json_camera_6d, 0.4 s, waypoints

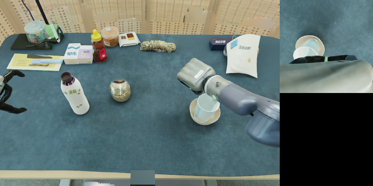R 176 -16 685, 8 51 86, -64 -64 43, 4, tips -9 99 106, -25 110 135, -35 75 101, -46 77 80, -64 76 77. L -369 1 628, 55 4 84, -12 -98 13, 96, tips 5 68 143, 14 154 145, 28 73 100, 37 82 77, 52 86 66. Camera 715, -1 -57 -82
{"right": {"position": [0.176, -0.016, 0.685], "rotation": [-0.767, 0.581, -0.272, -0.637, -0.637, 0.434], "gripper": 0.004, "thumb": [-0.009, 0.099, 0.106], "index": [-0.025, 0.110, 0.135], "middle": [-0.035, 0.075, 0.101], "ring": [-0.046, 0.077, 0.080], "little": [-0.064, 0.076, 0.077]}, "left": {"position": [-0.369, 0.001, 0.628], "rotation": [-0.828, 0.170, 0.534, -0.121, -0.985, 0.126], "gripper": 0.096, "thumb": [0.005, 0.068, 0.143], "index": [0.014, 0.154, 0.145], "middle": [0.028, 0.073, 0.100], "ring": [0.037, 0.082, 0.077], "little": [0.052, 0.086, 0.066]}}

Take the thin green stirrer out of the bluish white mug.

{"right": {"position": [0.140, 0.055, 0.755], "rotation": [-0.520, 0.853, -0.047, -0.814, -0.479, 0.328], "gripper": 0.000, "thumb": [-0.009, 0.099, 0.106], "index": [-0.025, 0.110, 0.135], "middle": [-0.035, 0.075, 0.101], "ring": [-0.046, 0.077, 0.080], "little": [-0.064, 0.076, 0.077]}, "left": {"position": [-0.369, 0.001, 0.628], "rotation": [-0.828, 0.170, 0.534, -0.121, -0.985, 0.126], "gripper": 0.096, "thumb": [0.005, 0.068, 0.143], "index": [0.014, 0.154, 0.145], "middle": [0.028, 0.073, 0.100], "ring": [0.037, 0.082, 0.077], "little": [0.052, 0.086, 0.066]}}
